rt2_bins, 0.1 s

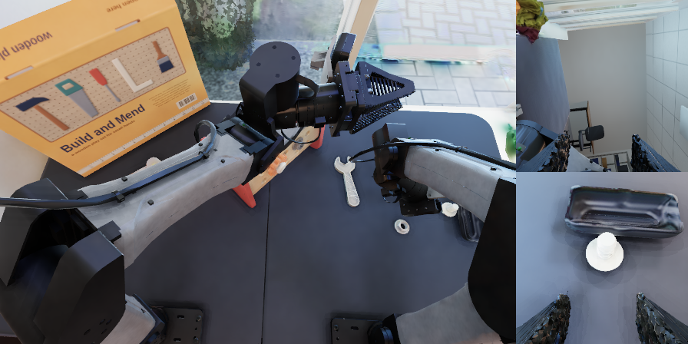R 282 -364 43, -7 -77 -64, -100 5 5, 44. L 345 -171 318, 11 -99 8, -14 6 99, 42. Camera 97 5 614, 39 5 -92, 5 -100 -3

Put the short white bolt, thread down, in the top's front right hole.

0 128 128 128 128 128 128 134 128 128 128 128 128 128 140
